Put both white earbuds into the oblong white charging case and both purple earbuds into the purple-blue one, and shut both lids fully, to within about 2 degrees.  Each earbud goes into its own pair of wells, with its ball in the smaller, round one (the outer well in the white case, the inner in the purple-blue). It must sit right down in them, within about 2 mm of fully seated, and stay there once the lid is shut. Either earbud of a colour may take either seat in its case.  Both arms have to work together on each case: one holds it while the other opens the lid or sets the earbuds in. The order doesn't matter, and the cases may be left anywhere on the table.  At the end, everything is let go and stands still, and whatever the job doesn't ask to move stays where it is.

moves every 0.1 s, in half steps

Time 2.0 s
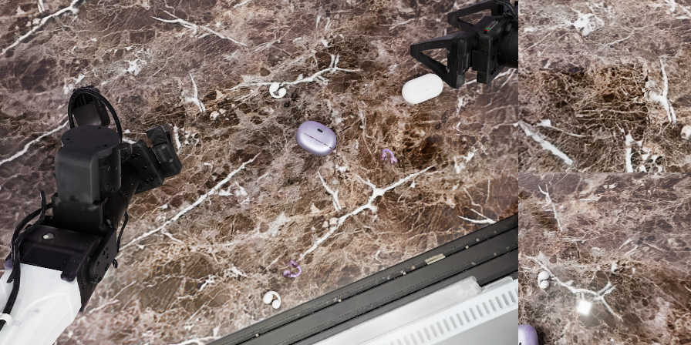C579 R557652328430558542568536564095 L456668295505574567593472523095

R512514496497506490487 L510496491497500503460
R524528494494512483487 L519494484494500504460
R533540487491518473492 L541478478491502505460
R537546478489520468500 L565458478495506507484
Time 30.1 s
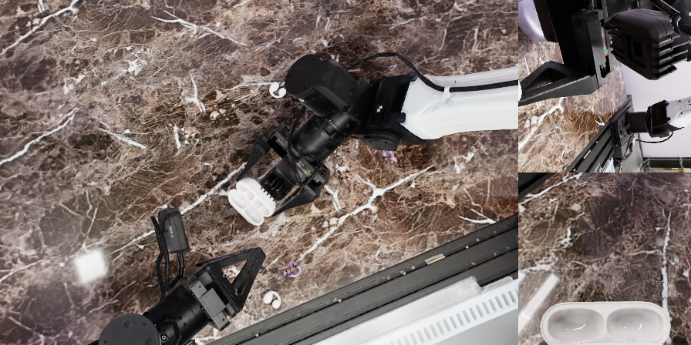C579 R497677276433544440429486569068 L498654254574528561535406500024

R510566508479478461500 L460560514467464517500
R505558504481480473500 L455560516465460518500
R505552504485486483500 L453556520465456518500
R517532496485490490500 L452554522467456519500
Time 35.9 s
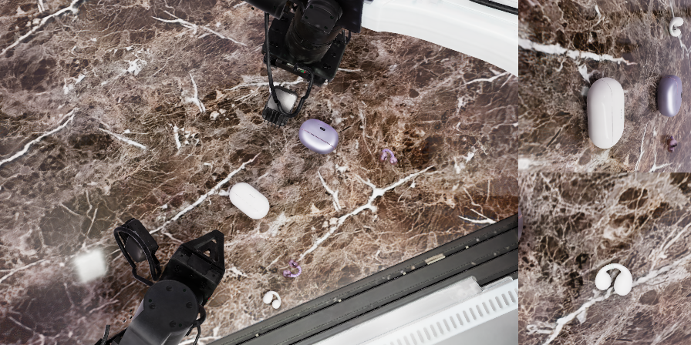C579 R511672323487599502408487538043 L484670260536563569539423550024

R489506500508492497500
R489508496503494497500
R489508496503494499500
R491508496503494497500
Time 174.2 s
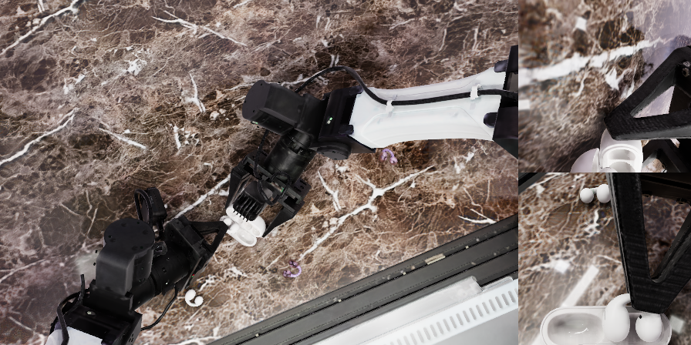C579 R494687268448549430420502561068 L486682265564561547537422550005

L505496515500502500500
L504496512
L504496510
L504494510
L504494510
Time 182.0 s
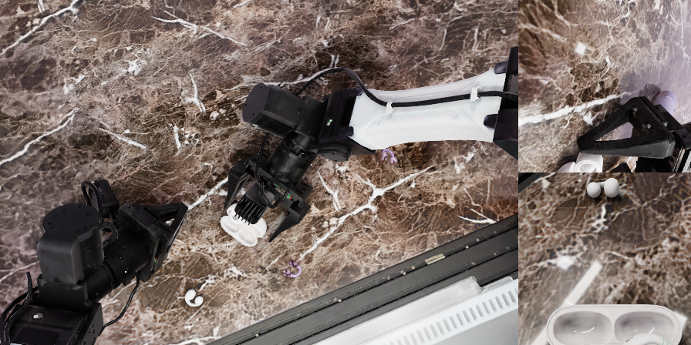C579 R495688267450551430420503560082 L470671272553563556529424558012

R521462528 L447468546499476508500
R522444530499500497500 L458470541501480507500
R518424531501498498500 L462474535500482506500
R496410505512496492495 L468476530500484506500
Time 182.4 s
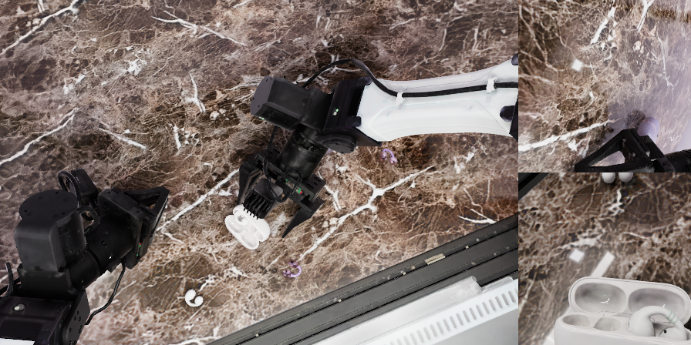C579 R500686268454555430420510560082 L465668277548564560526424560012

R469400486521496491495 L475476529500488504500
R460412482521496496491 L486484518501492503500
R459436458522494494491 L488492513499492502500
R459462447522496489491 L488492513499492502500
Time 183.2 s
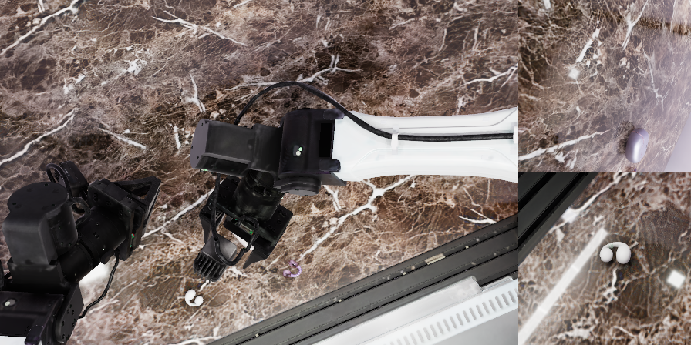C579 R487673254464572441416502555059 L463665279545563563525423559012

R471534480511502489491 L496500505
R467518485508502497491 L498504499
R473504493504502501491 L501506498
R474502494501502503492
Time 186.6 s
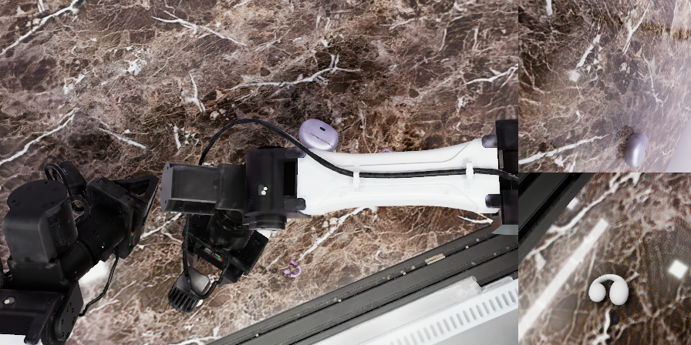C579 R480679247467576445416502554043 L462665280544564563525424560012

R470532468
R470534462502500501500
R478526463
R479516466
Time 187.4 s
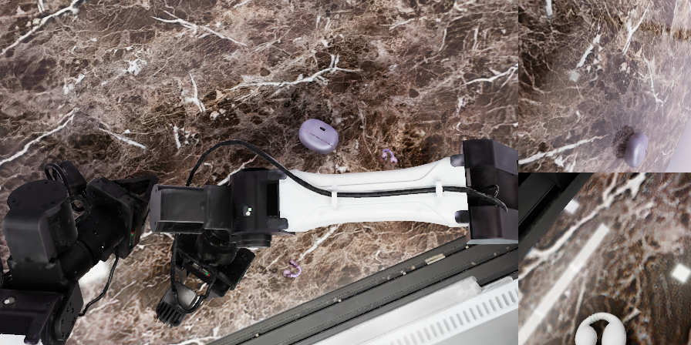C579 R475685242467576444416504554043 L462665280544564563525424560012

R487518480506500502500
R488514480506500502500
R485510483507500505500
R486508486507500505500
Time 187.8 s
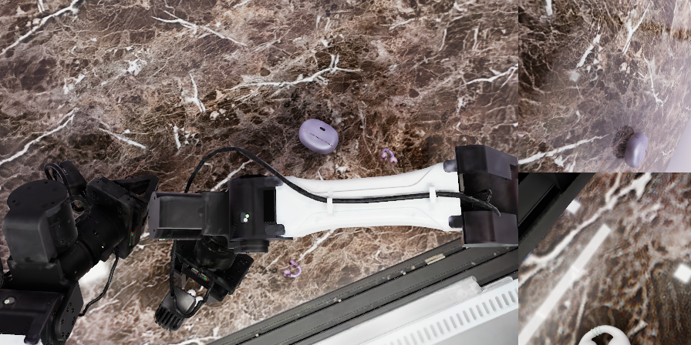C579 R475687240467576443416504554043 L462665280544564563525424560012

R490508487507500503500
R491506490506500502500
R491504490506498502500
R491504490505498504500
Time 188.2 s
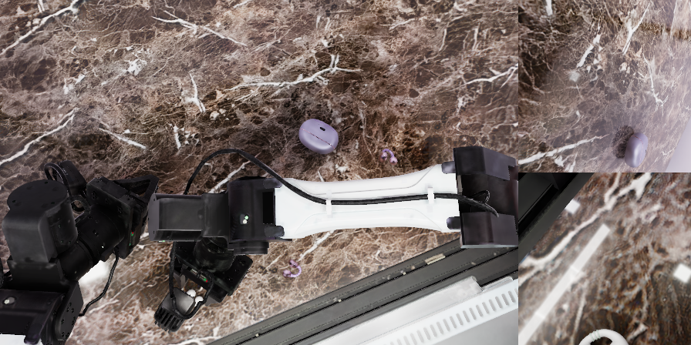C579 R474687240467576444416504554043 L462665280544564563525424560012

R491504490506498502500
R497506490506498500495
R499504493504500501495
R503504497503500499491
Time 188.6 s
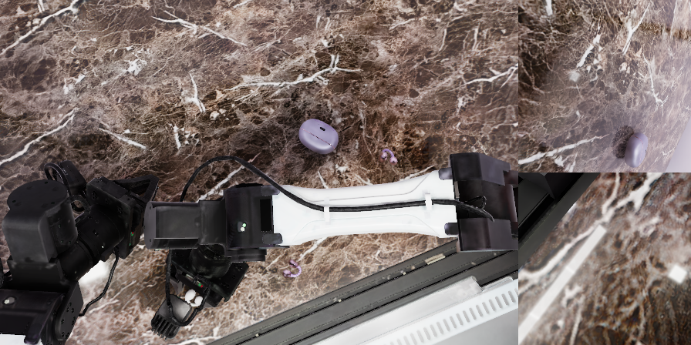C579 R473688239466576445416502554039 L462665280544564563525424560012

R505504504503500499491
R504502506501500498491
R505502504501500498491
R503500503501500498491
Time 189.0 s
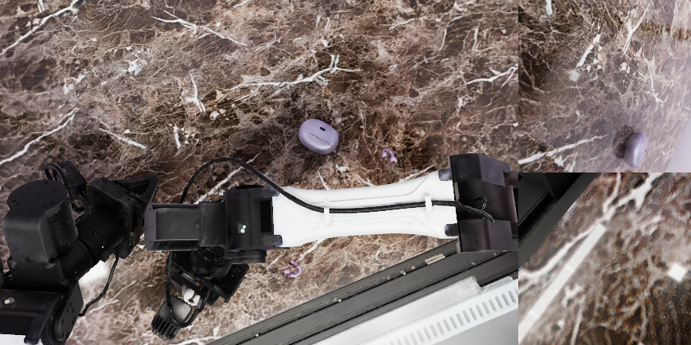C579 R473688238466577445416501554027 L462665280544564563525424560012

R503500503500500500491
R503500503500500500491
R503500503500500500495
R503500503501500498495
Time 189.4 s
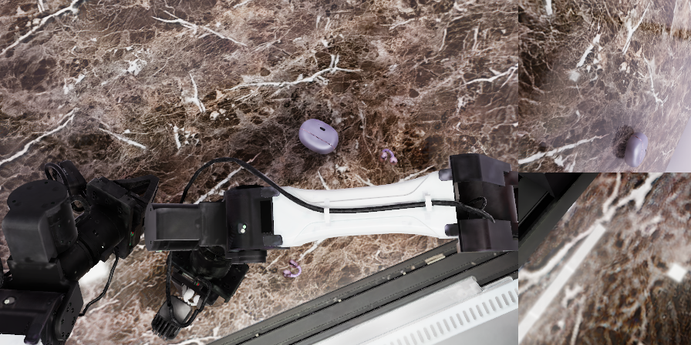C579 R473688238466576445416501554026 L462665280544564563525424560012

R503502503501500498495
R503500503501500498506
R503502503
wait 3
R506490500499500497500
R510478502497500497500 L502498501
R504452512489498506500 L500500500
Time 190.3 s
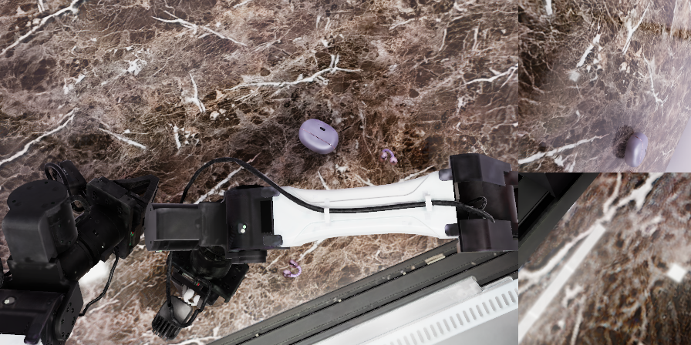C579 R473688238466577445416501554026 L462665280544564563525424560012

R500424522483496517500
R497418525481496520500
R496408543477498530500 L506494502506502500512
R492400553473500541500 L512488503511502500512
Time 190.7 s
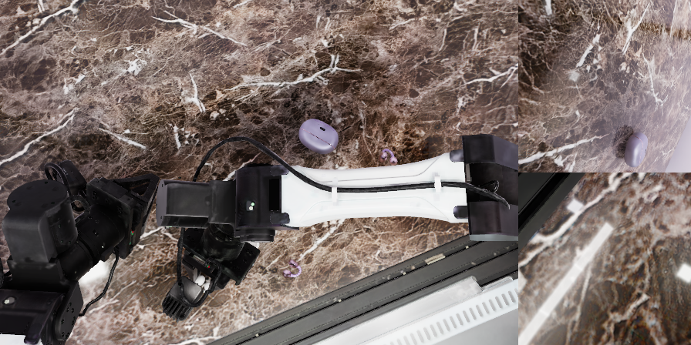C579 R478687244467574442416506554026 L462665280544564563524424560019

R496396554470498544500 L514484503515502500508
R491386561467498549500 L526478495522506500500
R486380563465496555500 L536474484528508500500
R493384560466494553500 L540470480530508499500
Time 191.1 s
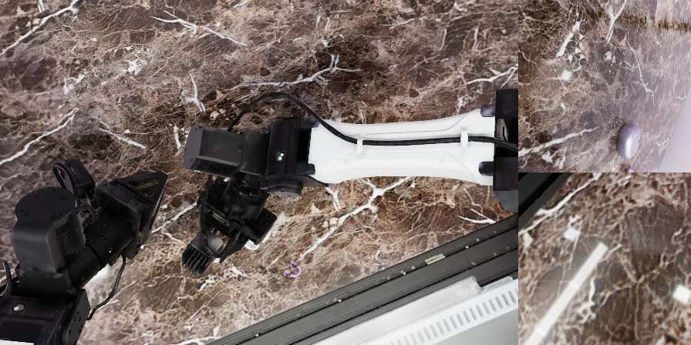C579 R482681256458563435418505557026 L467664279547558566527419553023

R500388560467492551500 L544462481536508501500
R501386561467492551500 L543460483537506500500
R507388559468492552500 L544464481537506500500
R508394555470492548500 L538468481532504500500
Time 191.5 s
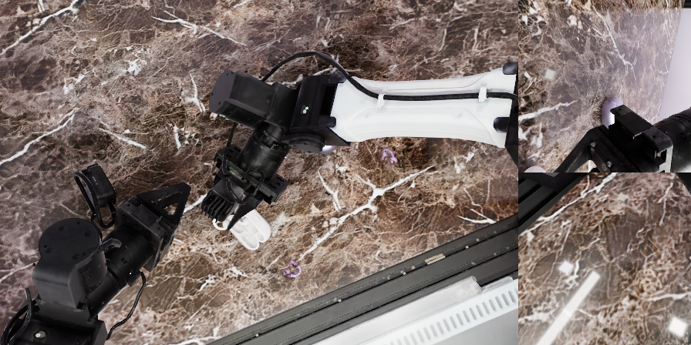C579 R486676268450548428419503559026 L475660275553548569530412538023

R507400548476492544500 L530472484530504501500
R504406538479492541500 L522474487526502500500
R504414527483492536500 L517480490522500500500
R504420521485492533500 L513484490519498501500
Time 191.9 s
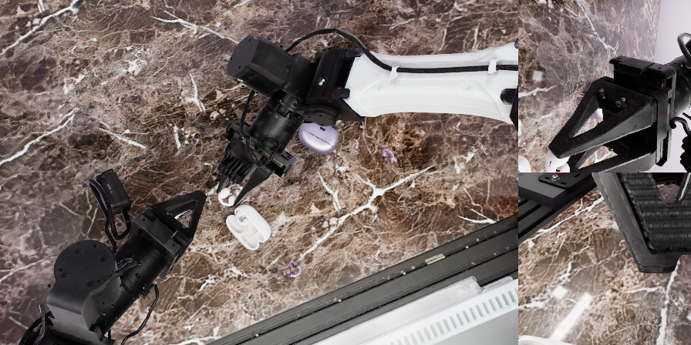C579 R488672275445537425419500559026 L480658272557542571531409529023

R500426511489492528500 L507486494514498501500
R500428511490494524500 L502486494513496501500
R500432511491496522500 L501488496513496501500
R501434513491496522500 L503492493512498503500
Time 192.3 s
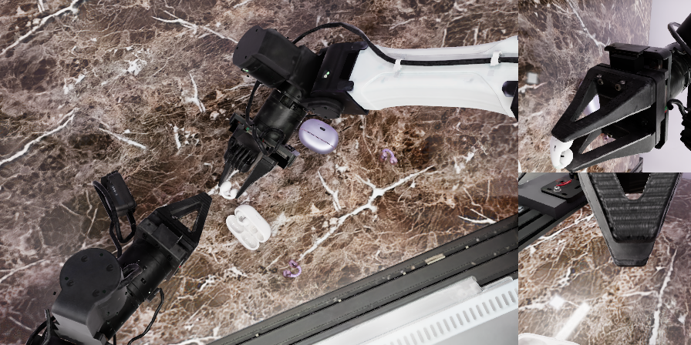C579 R488670277444532424419499559026 L482657271558539572531408525023

R502436516491496522500 L506494491510498502500
R500436515494496521500 L503494493510498502500
R501442509495496517500 L500498494508498501500
R499446504496498516500 L497502492506498502500
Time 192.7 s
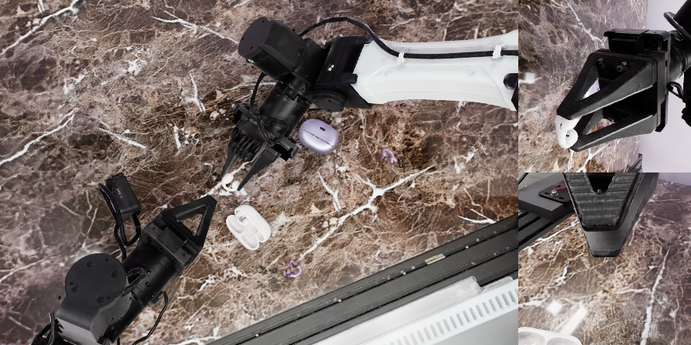C579 R489669280442530424420499560026 L483657271558538572531408523023

R498446499496496516500 L494502493
R496446499496496516500 L495500496
R494444500498496516500 L495500496
R494444500498496516500 L495500496
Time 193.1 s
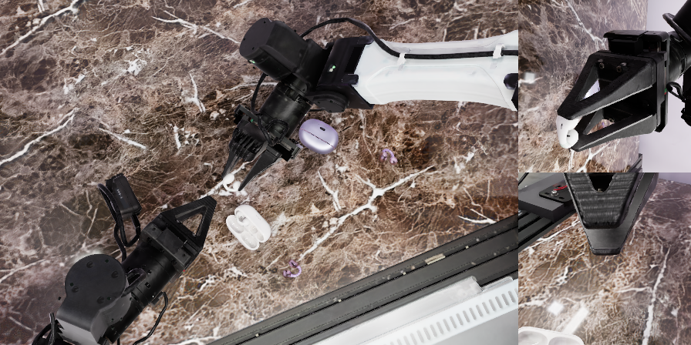C579 R489669280442530424420499560026 L483657271558538572531408523023

R496444500498496516500 L495500496
R496448500499496514500 L495498496
R497462501499496513500 L496496499
R497482501500498506500 L497496501
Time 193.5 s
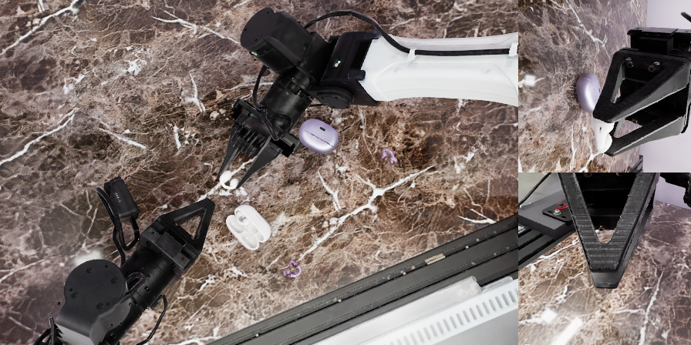C579 R489662279442525423419494559026 L482657270558537573531408522023

hold
R497506501
R497506501
R497508501
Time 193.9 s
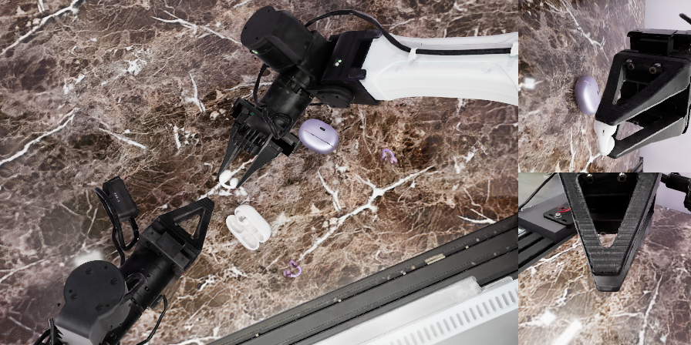C579 R489662279442524422419494559026 L482656270557537574532408521023

R497506501
R497506501
R497506501
R497506501
R497506501
R499508502
R500510500
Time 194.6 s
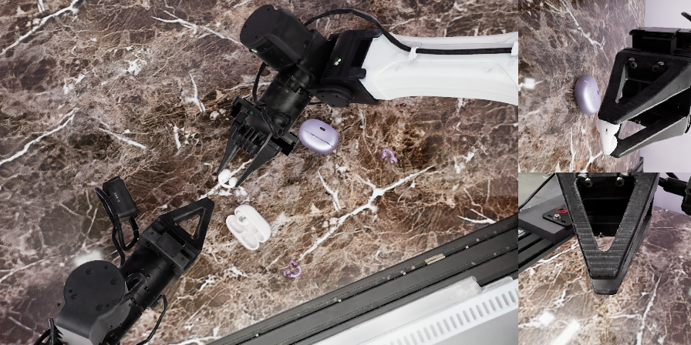C579 R488661279442524423419493559026 L482656270557537574532408521023

R500510500
R500510500
R500510500 L503492508508500497500
R500510500 L507484516517500496500
R500510500 L514490523520500493500
R500508500 L519496527522500494500
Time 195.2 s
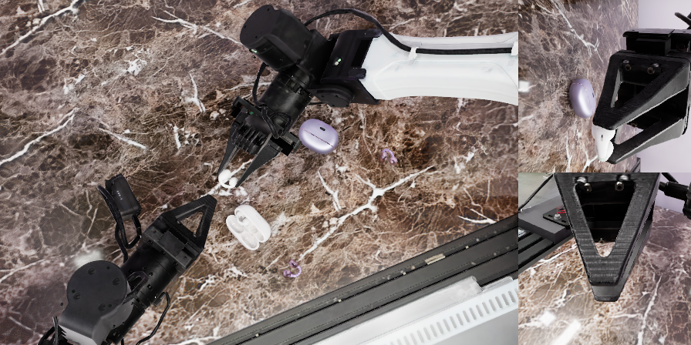C579 R488661279442524423419494559026 L483657271558533574531406518023

R500508500 L520500530517498494500
R500508500 L517496528515498495500
R500508500 L511486526513496494500
R500506500 L510484523510496496500
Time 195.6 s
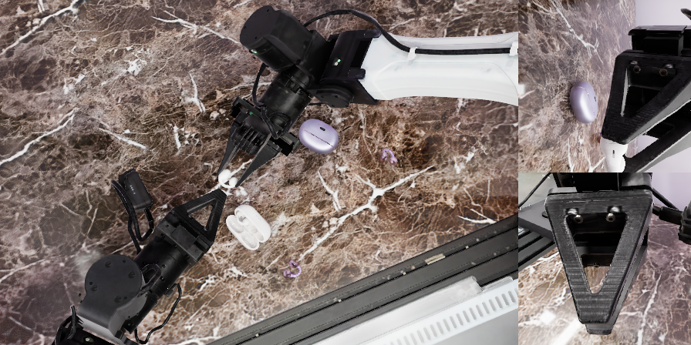C579 R488662280442525423419494559026 L486661274559530575530406515023

L510486523507498499500
L510490523
L508488523
L510484523505498498500
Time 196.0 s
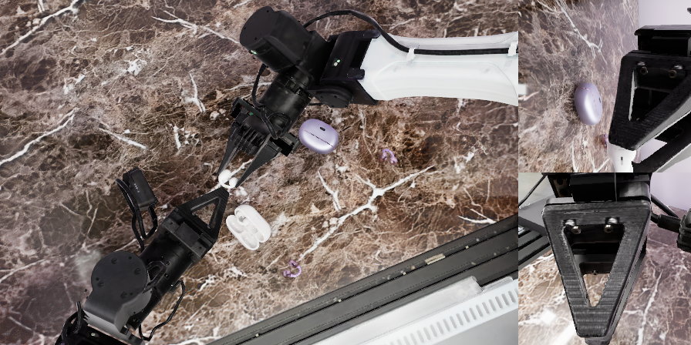C579 R488662280442525423420494559026 L486663274558531575531406516023

L512482524505498498500
L510480523
L507482520
L504482517
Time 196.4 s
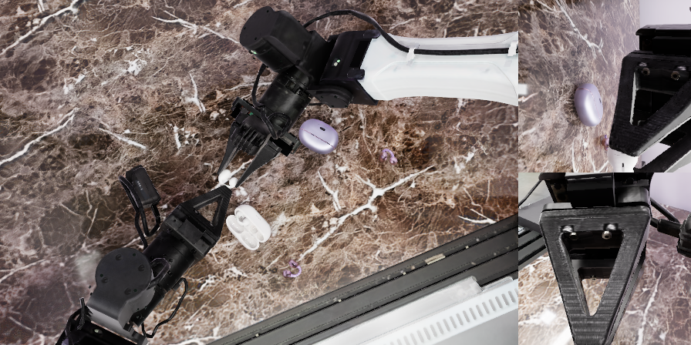C579 R488662280442525423420494559026 L487663275558532575531406516023

L504482517
L504482517
L505484515
L505482515
L505482515
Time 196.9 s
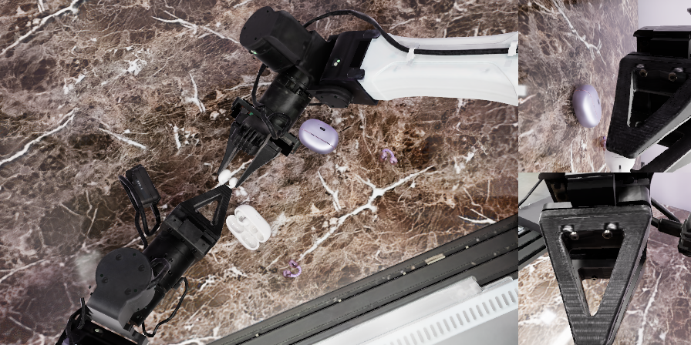C579 R488662280442525423420494559026 L487662276558531575531406515023

L505484515
L502488512
L500496504
hold
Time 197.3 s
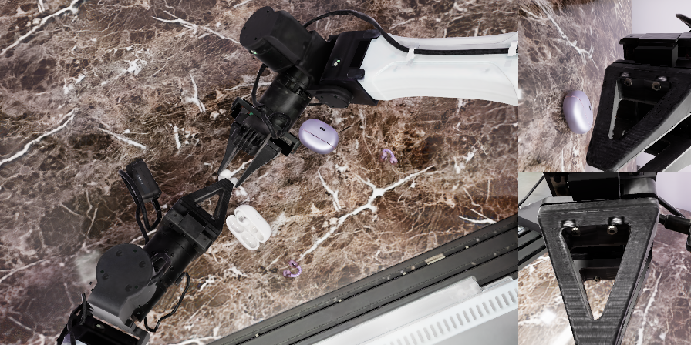C579 R488662280442525423420494559026 L488661277558529576530406513023

hold
L499496502501500496500
L500492504505502493500
L499498502502502494500
L496506500497500497500
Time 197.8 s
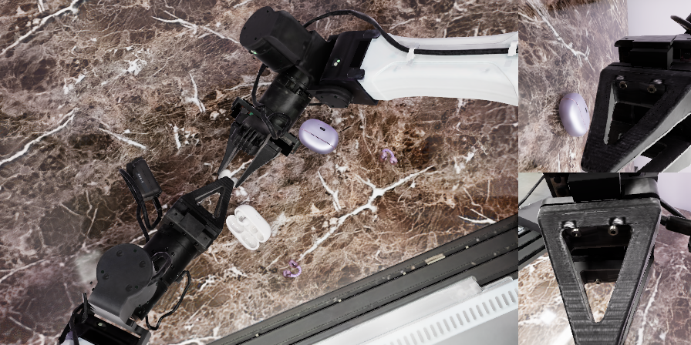C579 R488662280442525423420494559026 L488660278558527577529405512023

L495510496
L495510496
L495510496
L495510496
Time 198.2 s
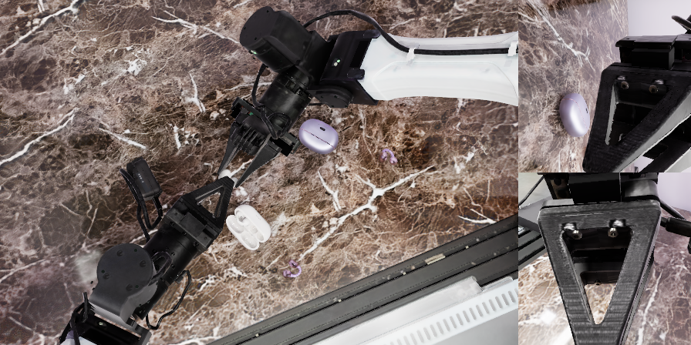C579 R488662280442525423420494559026 L488661278558527577529405512023

L496508494
L496508494
L496508494
L496508494496500500495
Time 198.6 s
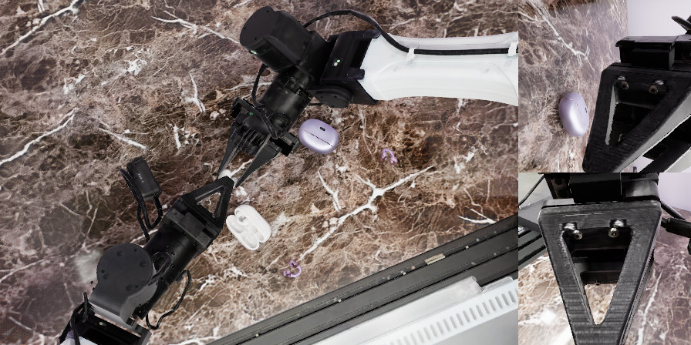C579 R488662280442525423420494559026 L488660278558527577528405512022

L496508494496500500495
L498508495497500503491
L498508495497500503491
L497506497497500501492
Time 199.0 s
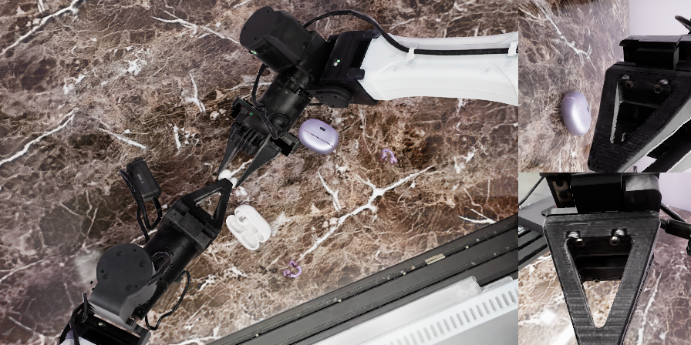C579 R488662280442525423420494559026 L488661278558528576528405513011

L499504497497500501495
L499502497499500502495
L500500500499500502495
L500500500499500502495
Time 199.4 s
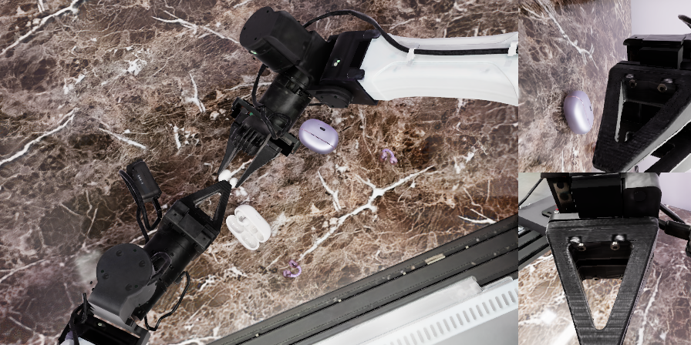C579 R488662280442525423419494559026 L488662277558528576528405514006

L500500500500500500495
L500500500500500500495
L500500500500500500506
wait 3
R502502501498500499514 L500500500
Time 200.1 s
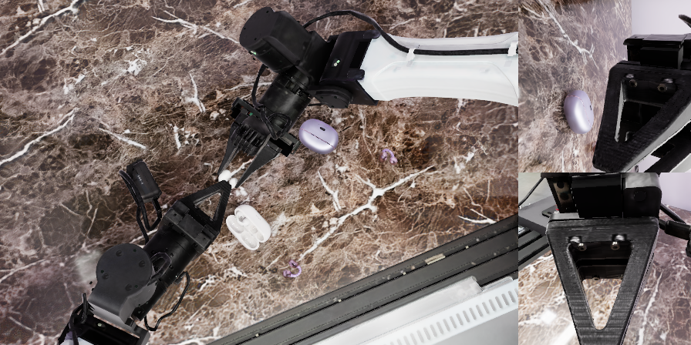C579 R488662279442525423419494559027 L488662277558529576529405514006

R503504499499498497512 L499498502
R504504501499498497509
R506502502 L501494503
R519504512500498496500 L501490503
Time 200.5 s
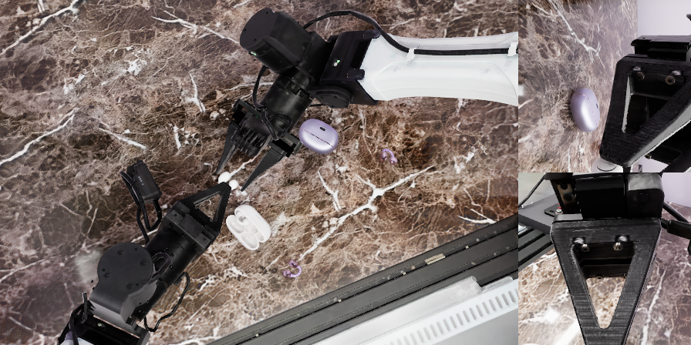C579 R489663279442526422419496559038 L488663277558531575529406516006

R532504522499498493500 L501490503
R548528521508502486540 L499500497499496502500
R556546516516504481540 L497510492494492504500
R544540503517502483531 L497512492494492504500
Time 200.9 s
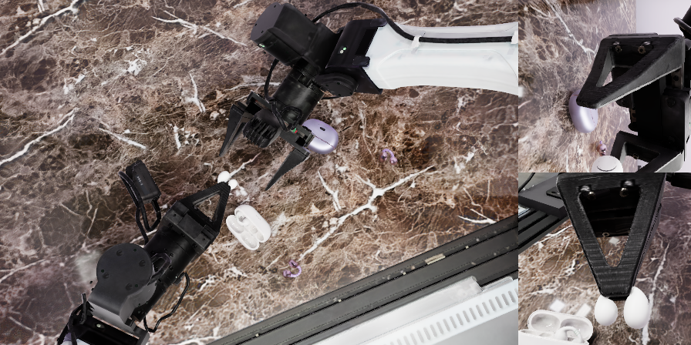C579 R495669283443532424420501560078 L487662277557530576529406515006

R541550484522502483506 L498528473486488509500
R534550475527502485500 L503544454475484514500
R528542473524502488500 L503544449474486516500
R520530471523500492500 L498552441469480518500
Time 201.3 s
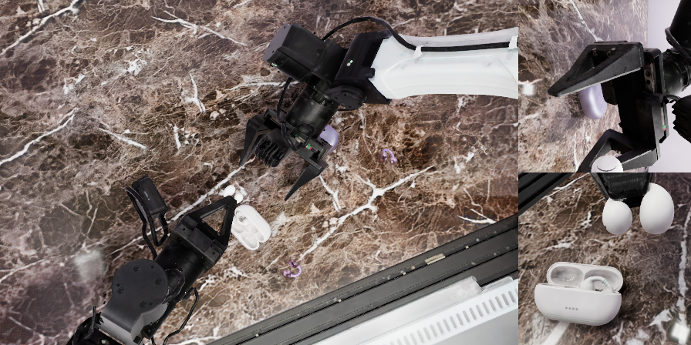C579 R501679281446544428422506562082 L490663272554536576532408521006

R510514476519500497500 L490566440465474523500
R507502483517500500500 L488572437464474525500
R503490488511500504500 L485570440465476523500
R499482491509498506500 L479562451470474522500
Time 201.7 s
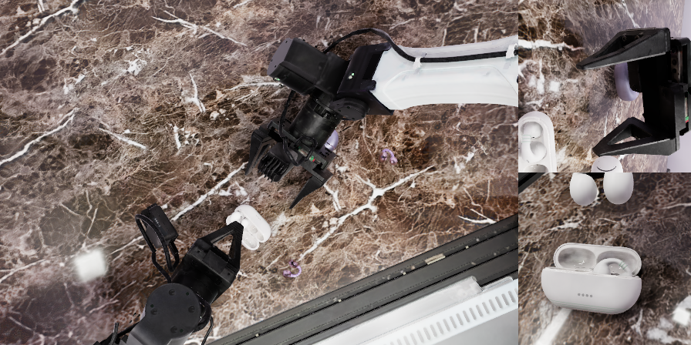C579 R503683279448549430422506562082 L491669263547550573536414535006

R497478492506498507500 L483552457473478519500
R497476490504498506500 L487542462478480517500
R497476490504498506500 L487526478486482514500
R497476490504498506500 L493514486489484511500
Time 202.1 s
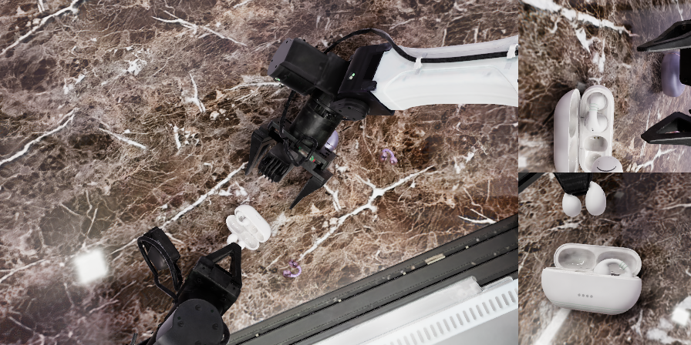C579 R503683279448549430422505562082 L490675257539560570540421546006

R497478492504498506500 L497504490493488508500
R498484495502498505500 L504500491493490506500
R499496497 L504500491496492505500
R503506499 L506496496499494502500
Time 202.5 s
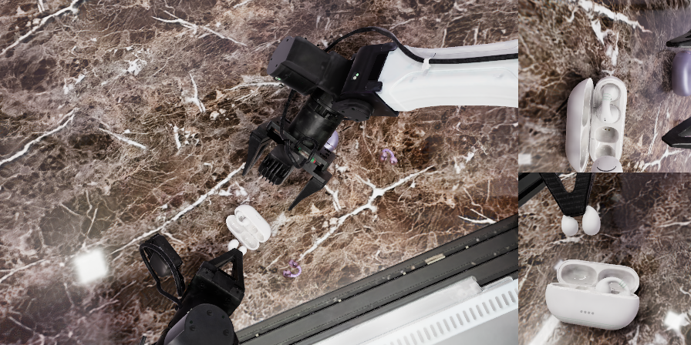C579 R502679278447548430421502562082 L491675255537563568540423550006

R503508499 L510492502502496501500
R503506499 L509490506
R500504500 L509490506
L506490507
L506492507
L506492507
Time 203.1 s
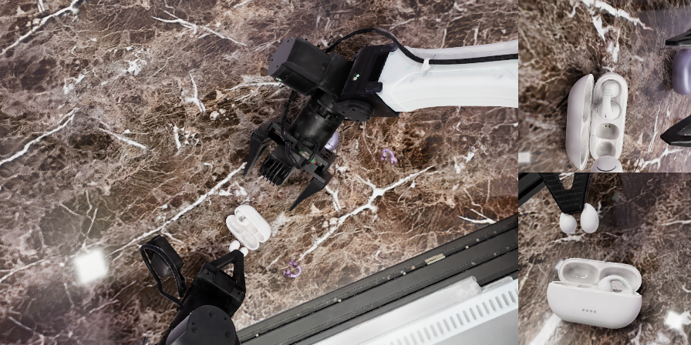C579 R502680278447548430421502561082 L491675255537563568539423550006

L507492505
L505494504
hold
L494508500
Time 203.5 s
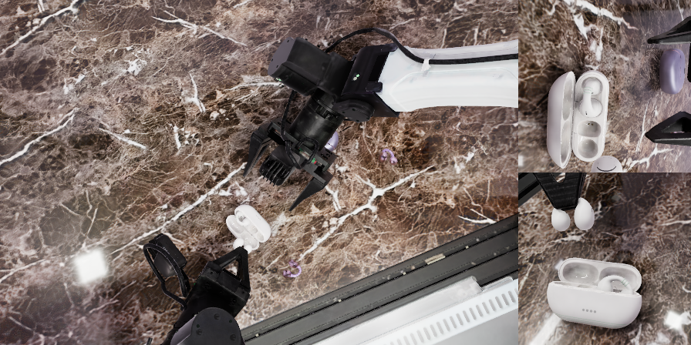C579 R502680278447548430421502561082 L493673255537561570538421549006

L494510500
L496508499
L498504499
hold
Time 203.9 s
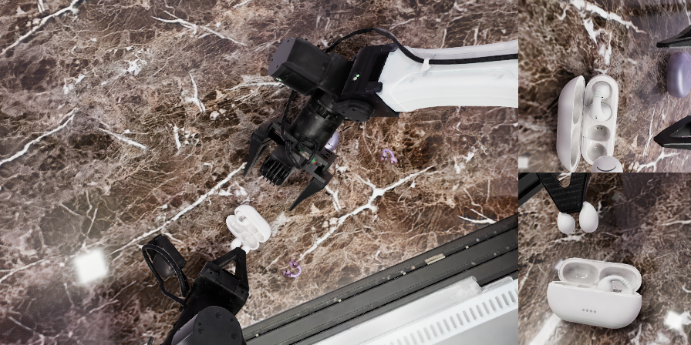C579 R502680278447548430421502561082 L492674255535562570539422550006

hold
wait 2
R494500500501504503500 L502500501501502498500
R489500500502510505500 L506500502503504499500
R491504490502520505500 L511498504503510497500
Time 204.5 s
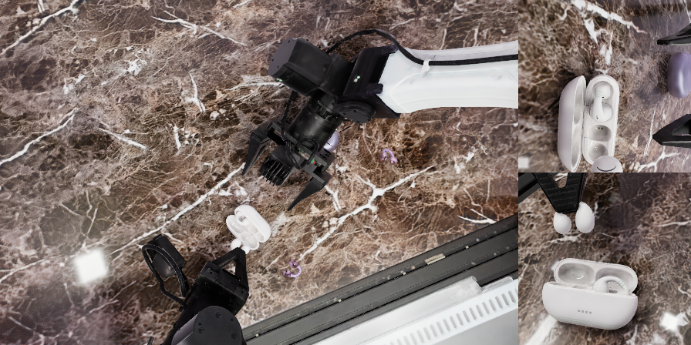C579 R502681278445548431422501563082 L492674255535562570539423550006

R495506481501528503500 L519498506505516493500
R485496473503532503500 L523500507505520493500
R465478475504532510500 L520504508507522494500
R448474479506526513500 L510514506505520498500
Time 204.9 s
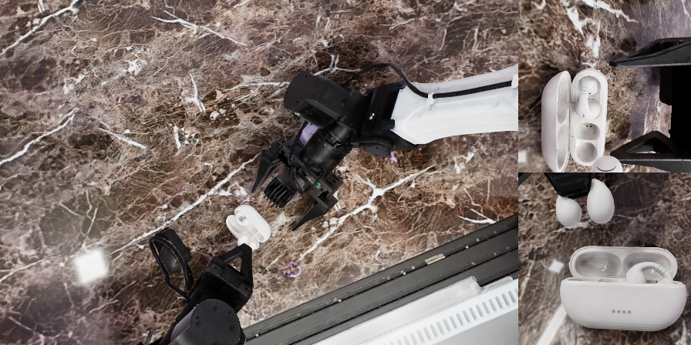C579 R504687271441550437429504570082 L495674257541561568540421546006

R449480482503518510500 L503518503504518500500
R459484490501514507500 L499520497502516501500
R466496493500510504500 L500520496501516503500
R470504494499508502500 L501518496502516501500
